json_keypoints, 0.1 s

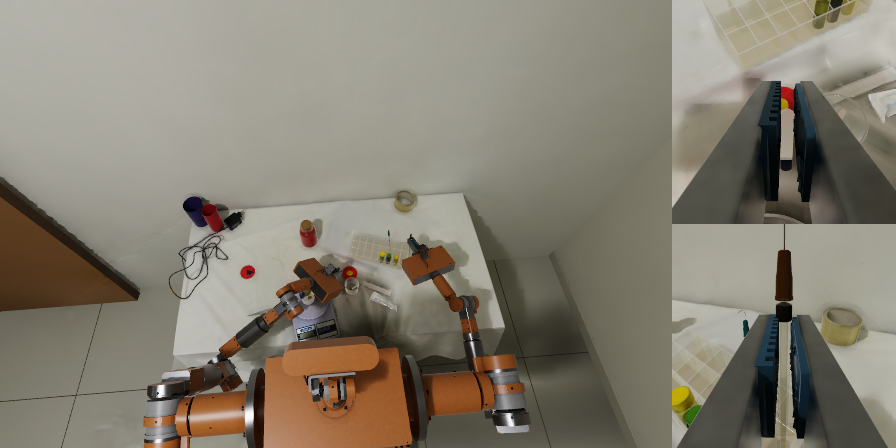R 552 -315 156, 93 29 -21, 29 -96 -1, 5. L 477 -33 108, 47 -60 -65, -79 -61 0, 6. Camera -94 -11 1376, 52 -2 -85, -8 -100 -2
{"right": {"points": [440.2, -350.0, 181.4, 548.5, -303.3, 155.9, 555.9, -327.5, 155.8]}, "left": {"points": [420.5, 38.8, 185.9, 466.4, -41.0, 107.9, 486.6, -25.3, 108.0]}}

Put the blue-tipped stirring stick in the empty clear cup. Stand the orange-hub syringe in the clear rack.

{"right": {"points": [446.6, -356.9, 179.9, 555.9, -311.3, 157.9, 562.2, -331.1, 157.9]}, "left": {"points": [417.1, 32.1, 185.2, 465.8, -48.4, 110.0, 482.5, -35.7, 110.1]}}
